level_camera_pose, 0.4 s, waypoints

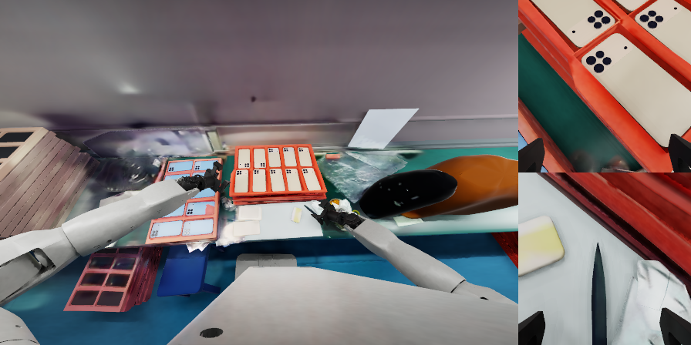R 346 871 243, -50 72 48, 69 0 72, 78. L -196 695 367, 44 72 54, 78 0 -63, 85. Base. Head 0 60. Camera 929, 0 86 51, 100 0 0
R587718311450572548569500572078 L451674342544572554578500437085 B500500500 E500500

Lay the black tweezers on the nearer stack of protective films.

R585720312450572549569499572045
